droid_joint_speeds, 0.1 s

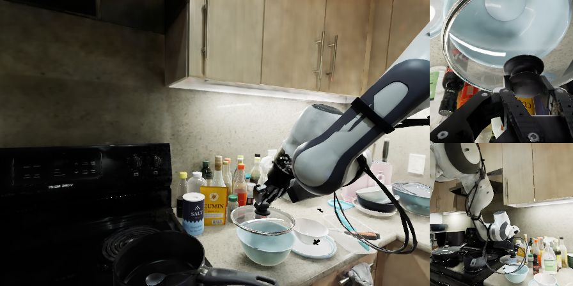R joints -2 10 5 -130 -7 174 8, 662 48 182, 53 3 -84, -5 100 0, 35. Camera 175 467 442, 89 -45 -11, -45 -89 3

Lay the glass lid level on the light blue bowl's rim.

[-0.22, 0.05, 0.19, -0.09, 0.25, 0.11, -0.26, 1.00]
